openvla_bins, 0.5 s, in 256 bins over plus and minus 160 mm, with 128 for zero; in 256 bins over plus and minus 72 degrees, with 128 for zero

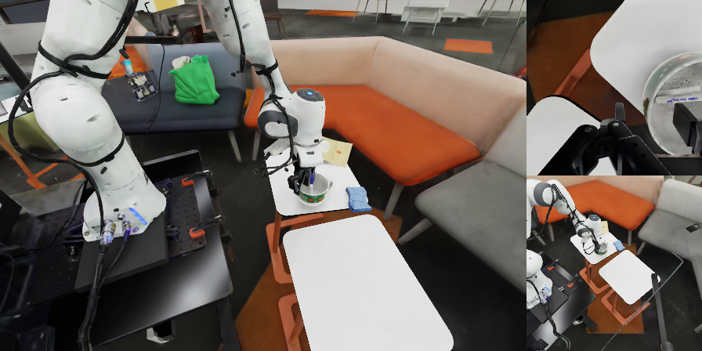R 134 43 845, 4 72 69, 65 -55 53, 51. Camera 738, -6 -72 -69

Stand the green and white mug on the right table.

129 137 136 128 128 128 145
